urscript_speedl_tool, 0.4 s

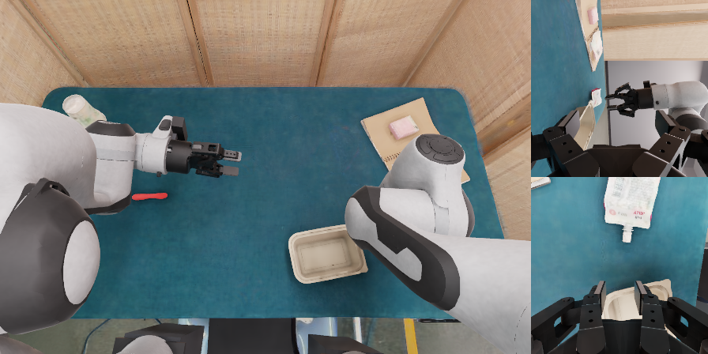R 270 745 155, 1 99 -17, 0 -17 -99, 33. L -62 669 287, 99 14 -9, 14 -99 -1, 85. Camera 864, 1 93 36, 100 -1 0

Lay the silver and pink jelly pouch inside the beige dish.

speedl(in_tool([0.104, 0.034, -0.006, 0.19, -0.03, 0.18]), a=5) # right
rq_move(157) # right
speedl(in_tool([0.000, 0.000, 0.000, 0.00, 0.00, 0.00]), a=5) # left
rq_move(1) # left
